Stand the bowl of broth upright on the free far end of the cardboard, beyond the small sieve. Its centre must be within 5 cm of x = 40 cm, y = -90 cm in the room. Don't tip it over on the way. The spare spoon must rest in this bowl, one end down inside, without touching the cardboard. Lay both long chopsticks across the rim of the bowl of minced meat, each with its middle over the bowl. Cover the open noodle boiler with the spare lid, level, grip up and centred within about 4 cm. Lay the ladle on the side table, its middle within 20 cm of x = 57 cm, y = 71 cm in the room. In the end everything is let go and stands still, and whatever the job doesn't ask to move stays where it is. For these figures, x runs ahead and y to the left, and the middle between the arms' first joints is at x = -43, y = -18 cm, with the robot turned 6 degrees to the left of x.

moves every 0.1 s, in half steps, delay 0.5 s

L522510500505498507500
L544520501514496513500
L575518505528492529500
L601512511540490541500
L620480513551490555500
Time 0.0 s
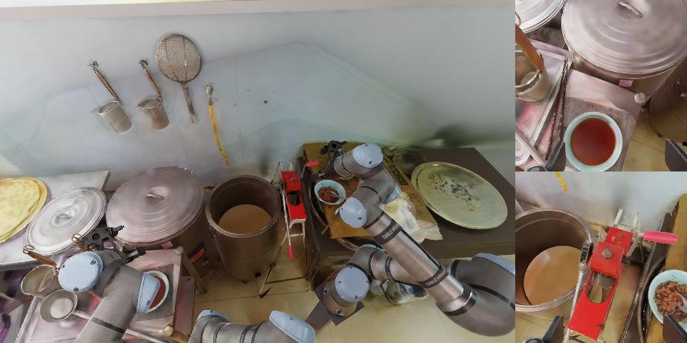C548 R570693421477585547590501543087 L393696332477587544588500547087

L630450516558492563500
L643418517564496570500
L651396517567498574500
L637356533570502571500
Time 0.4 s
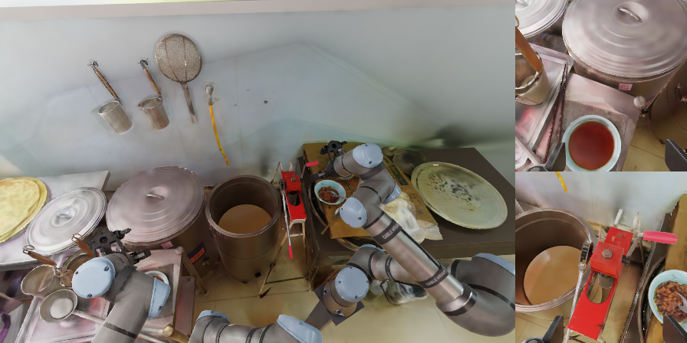C548 R570693421477585547590501543087 L398698332472583548588502548087

L622322545572506568500
L579306558565504562500
L541300566556500560500
L501324572540494555500
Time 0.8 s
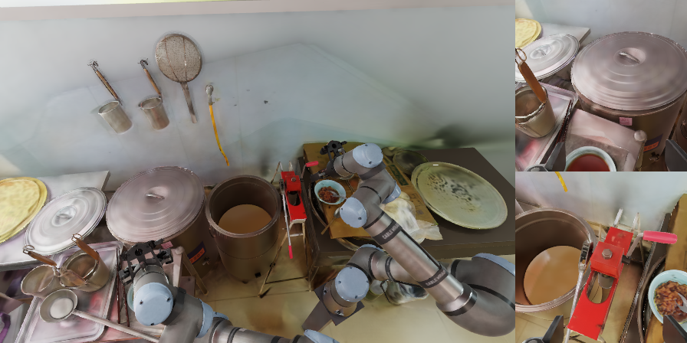C548 R570693421477585547590501543087 L413692333451561563584512553087

L471348575525488550500
L440382578511484543500
L419412581498482537500
L396442583488482525500
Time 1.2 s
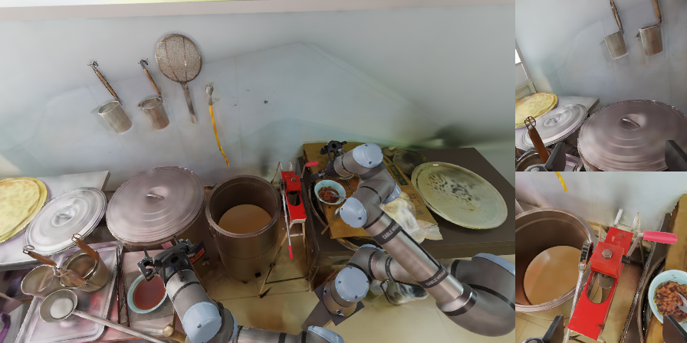C548 R570693421477585547590501543087 L426673338439524576580519558087

L378464583481482517500
L368478594478486505500
L363484605477490493500
L362478631478492481500
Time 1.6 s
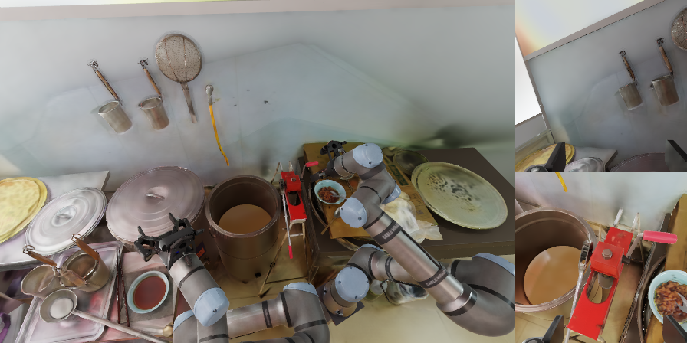C548 R570693421477585547590501543087 L424653347434500575572527564087

L362472654479494470500
L357466678482496463500
L354462694487496458500
R476508486496502503500 L345468703491496458500
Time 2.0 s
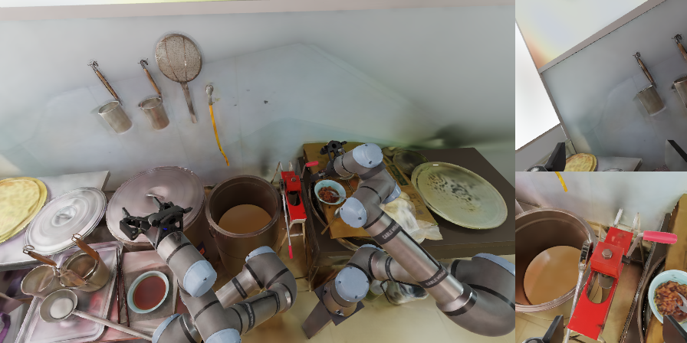C548 R570693421477585547590501543087 L411647357429498570565536567087

R452514470493502505500 L338474709493496459500
R411528444486504511493 L327486703496496463500
R377538423481506516493 L318496699497496465500
R350546406478508518488 L306510687498494468500
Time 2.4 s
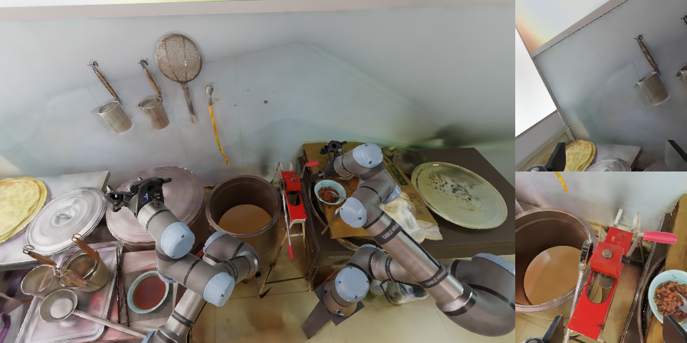C548 R570693421477585547590501543087 L395643375427511568566536565087

R333552395475510519488 L296522675498494472500
R323554389473510520489 L285524661500494476500
R317556386473510520491 L278524649504494478500
R316558383472510522490 L271510632510494483500
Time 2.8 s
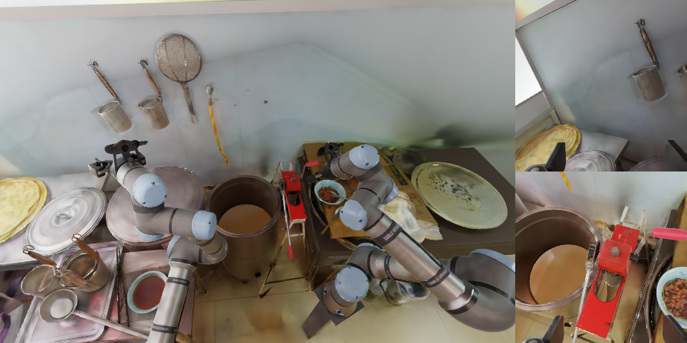C548 R564694418475586545591504542087 L377639400429526566571527565087

R312558383472510522491 L266498618516494485500
R313558382472510522490 L265496598519494489500
R313558382472510522490 L265498583520494492500
R313560382472510522489 L267528561515494492500
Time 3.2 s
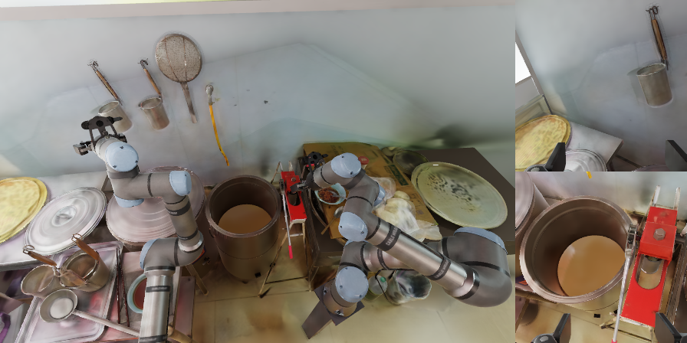C548 R545700406470587538591516537076 L354641422431535564572519567087

R313560382472510522490 L268556544511494492500
R311560381472510522489 L279600527503492490500
R311558381472510522491 L288634512497492488500
R311558381472510522489 L318672495482492482500
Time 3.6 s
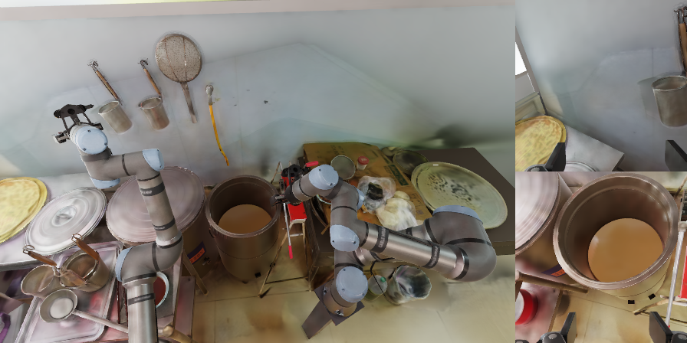C548 R523707393463588529591528531067 L326642437432536564571511569087

R313558382472512522491 L346702484471492477500
R313562382472510522490 L379724471462492473495
R315564382472510522491 L403740462457494470495
R316572385473510520491 L421748471460494472490
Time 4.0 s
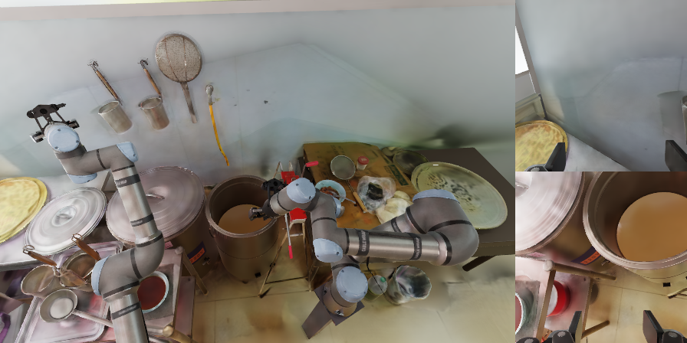C548 R500714379456587521589540523057 L298648444432536564570505572087

R316578388473510518492 L434752480466496475490
R320588394476508517492 L435752491476496482488
R322598399479508516493 L435750498484496488490
R329614407482506514495 L428748492493492492488
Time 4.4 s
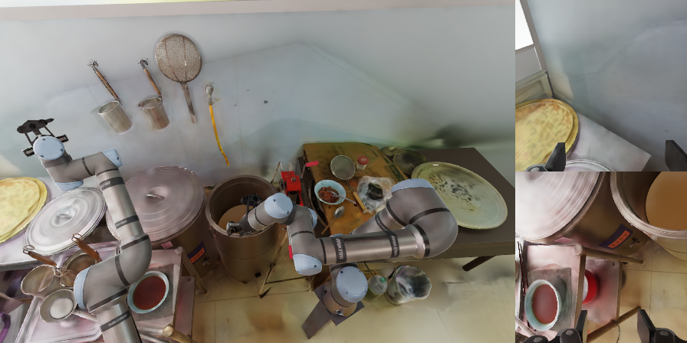C548 R477720365448585513585550514048 L278671443433548557568507573087

R335628414486504511495 L421750484497488492490
R346646424489504508500 L415752468502482492488
R355658433493502505500 L412748456506478492490
R365666440 L411740444511474492488
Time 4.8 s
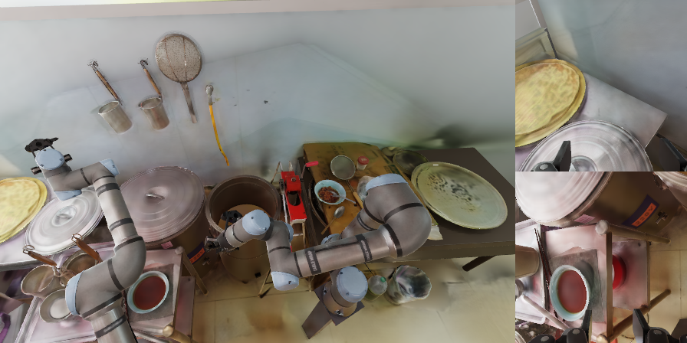C548 R455729352442581506581558505040 L269701441438562548567510574078

R370670447 L411730435512470493490
R387654455 L420700435514472493493
R404636460 L428672437513474495495
R432596472 L450620452511480496500
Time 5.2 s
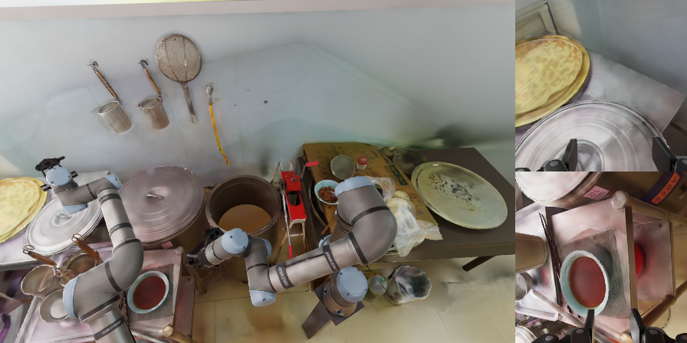C548 R435744342438579502579562499035 L260730439438565544564510576068

R458562482 L467578467507486499500
R477534489 L483544481503492499500
R487518494 L492524489
R493508497 L496514494
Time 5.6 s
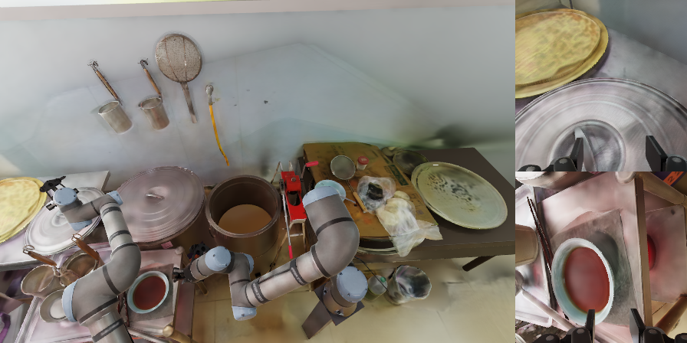C548 R420763335437578501578563498035 L250757433435565540555504583058

R496504498 L497508496
L499506497
hold
hold
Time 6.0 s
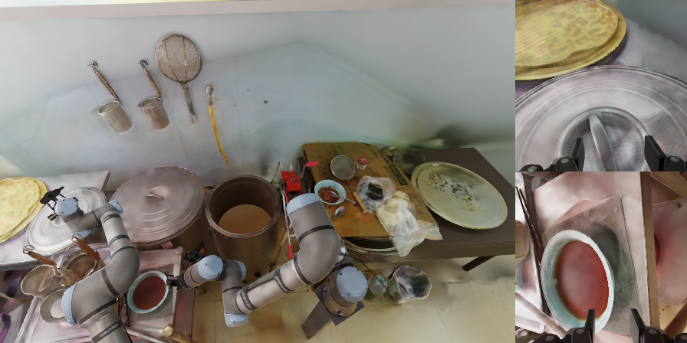C548 R413773333437578501578563498035 L245768428433564538550500587057

hold
hold
hold
hold
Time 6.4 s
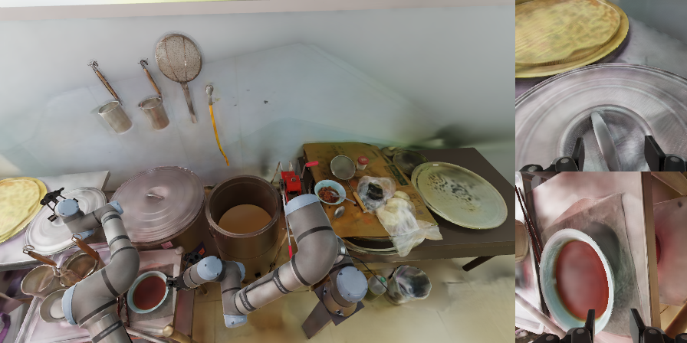C548 R413773332437578501578563498035 L245769427433564537549501587057

R484522501 L485518508505496504489
R468544502 L468540516506490510489
R447572504 L458564518506490510487
R433594506 L454584518505490509490
R435592506 L464580514504494506494
R440584505 L473572509
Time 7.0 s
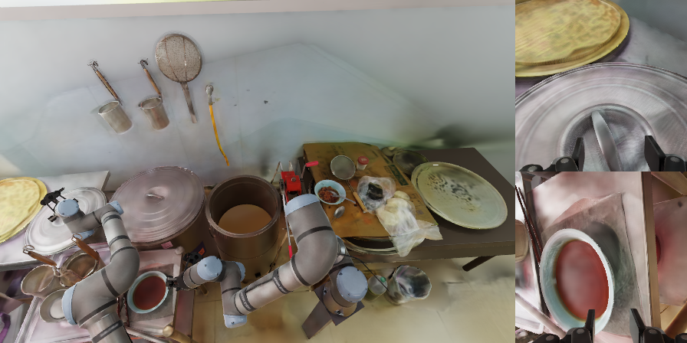C548 R413773332437578501578563498035 L245770427433565537549501587057

R451570505 L480558506
R458558504 L483548503
R471540504 L488534501
R481526502 L493522501
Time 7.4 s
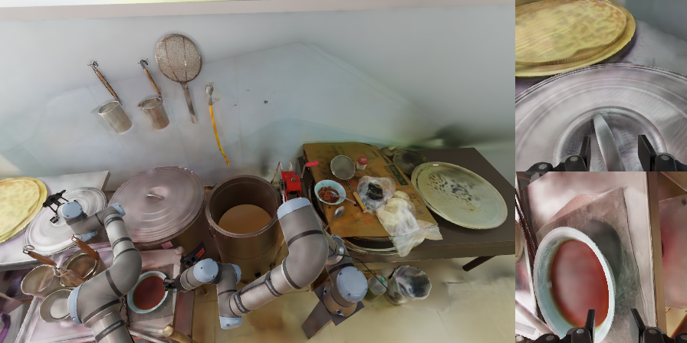C548 R407780332437578501578563498035 L240776429430561536546500589045

R490514502500500500465 L496512500500500500460
R495508502500500500465 L497506501500500500460
R496504503500500500465 L500502500500500500460
R499502502
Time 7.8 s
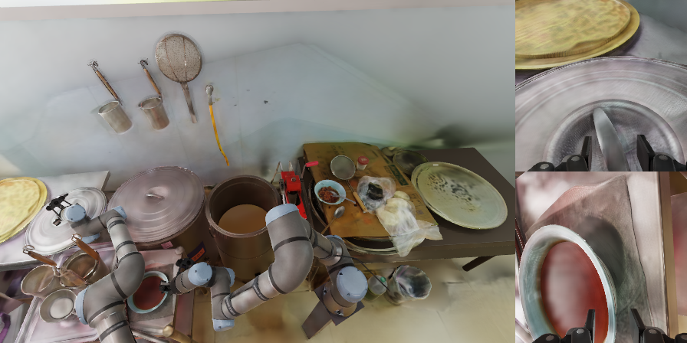C548 R401789333437578501578563498035 L237784430429560536545500589044

R499502502500500500477 L500500500500500500467
R502502501500500500491 L500500500500500500475
R502502501500500500492 L500500500500500500480
R502502501501500498492 L500500500500500500480
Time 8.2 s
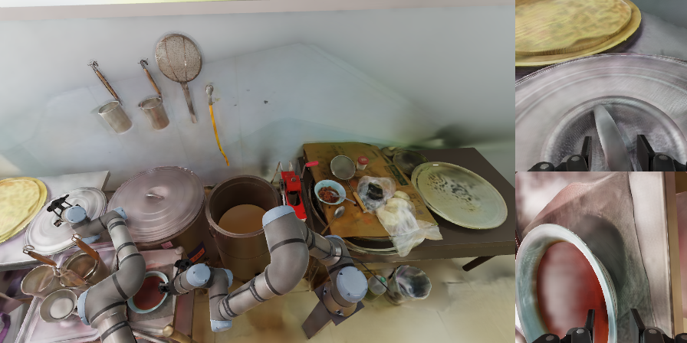C548 R399791333437578501578563498029 L237786430428560535545500590039

L500500500500500500480
R511474505501500503492
R519446511500500504492
R535406530500502509492 L509472500
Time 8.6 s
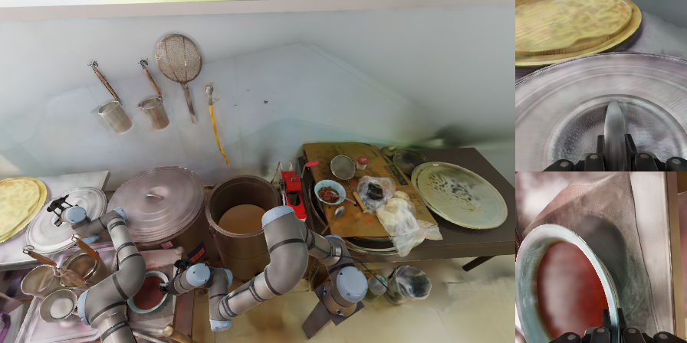C548 R399791333437578501578563498008 L237786430428560535544500590020

R544370548499502511492 L516444499
R558344579499506511492 L531410499499502502490
R569332606498508508492 L545376504500506504490
R579326627500510504492 L572352512500516509490
R586324641500510504492 L599342521500524513490
R598330651501510503492 L628344530499534517490
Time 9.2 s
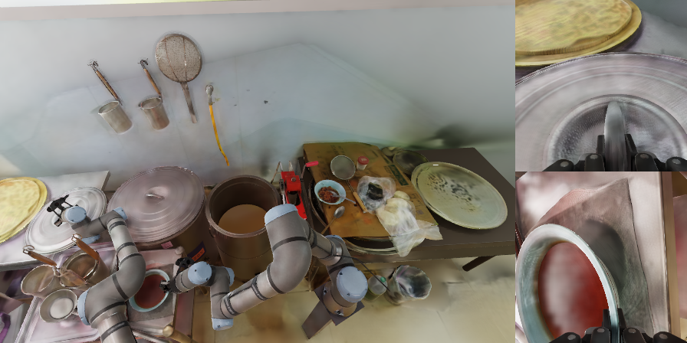C548 R401787334436577502577564498008 L237786430429560535544500590020

R606338657501510503492 L650346539499540520490
R624354663499510502492 L672366543498540519490
R635366667499510502492 L689386546499540517490
R650386669499508502492 L701414548500536513490
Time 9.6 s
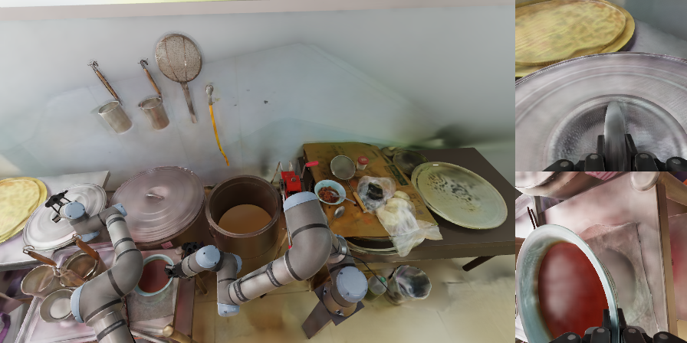C548 R409769346434575503575566496008 L242775430429560537547502588020

R660400670499508502492 L711438550500534509490
R671418671501506503492 L716456548502530505490
R676430669 L719470547501530503490
R681438669501504503492 L722478542502528501490
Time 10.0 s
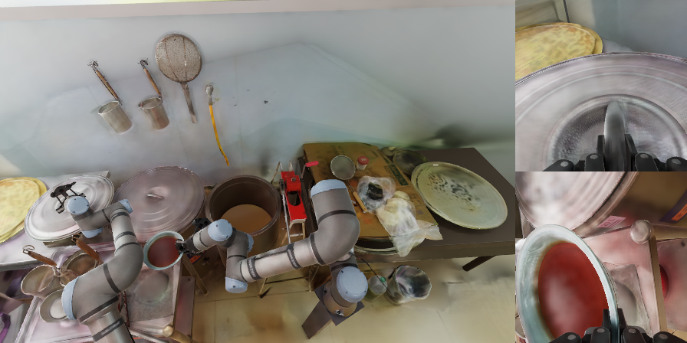C548 R421751365434575506575566493008 L259758435431556546559506580020

R683442670501504503492 L723484540502528501490
R685444669499506502492 L725488535502528501490
R685444669 L726492528502526501490
R685444669 L726494524502526501490
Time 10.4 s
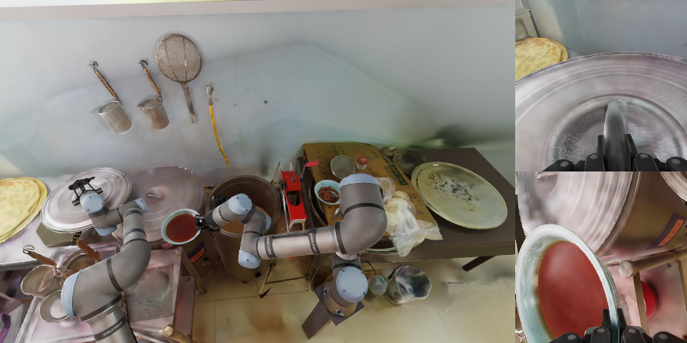C548 R440739386435575508575566490008 L283751441437554556570509571020

R685444669501504503492 L727496518502526501490
R684442668501504503492 L725498512502526501490
R684442668 L726500509502526501490
R684442668501506503492 L726502506502526501490
